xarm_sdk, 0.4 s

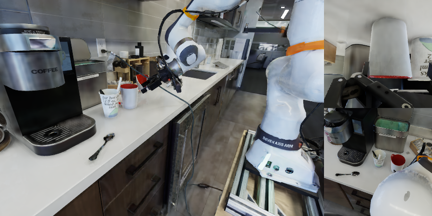R 587 46 101, 64 52 -56, -64 77 -2, 88. Camera 80 629 342, 50 -77 -41, -82 -56 6
arm.set_servo_cartesian([586.5, 45.5, 101.4, -177.7, 55.8, -138.3])
arm.set_gripper_position(850)

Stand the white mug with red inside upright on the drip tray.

arm.set_servo_cartesian([583.3, 38.3, 83.6, -179.8, 58.0, -141.9])
